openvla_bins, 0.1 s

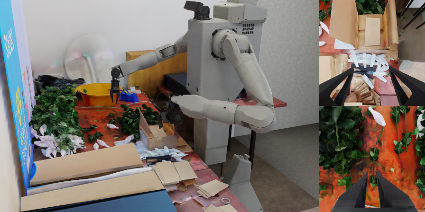R -320 -28 2393, -2 100 0, -98 -2 -21, 23. L 45 110 1868, -19 60 78, 94 -11 31, 88. Camera 949, 0 -94 -34

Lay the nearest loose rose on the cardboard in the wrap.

124 137 136 128 130 124 68 128 128 128 128 128 128 251
